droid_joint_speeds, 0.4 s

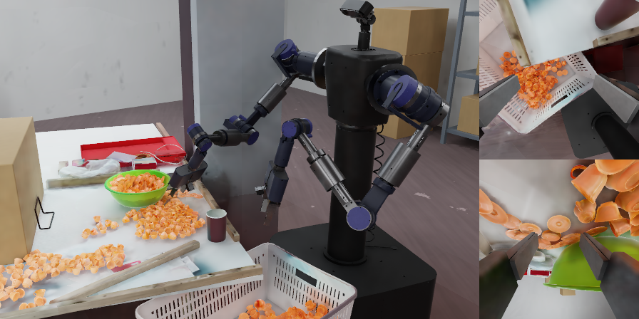R joints 139 -85 -111 -59 -16 103 -94, 603 -317 52, 27 -52 -81, 89 46 0, 51. L joints 57 86 -56 -111 -18 122 -42, 427 228 165, 23 -7 -97, -27 -96 1, 90. Camera 1027 1612 913, -32 -88 -34, -94 34 0

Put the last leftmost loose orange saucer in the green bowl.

[-0.01, 0.01, -0.01, 0.01, 0.00, -0.03, -0.01, 0.43, 0.00, 0.00, 0.00, 0.00, 0.00, 0.00, 0.00, 0.00]
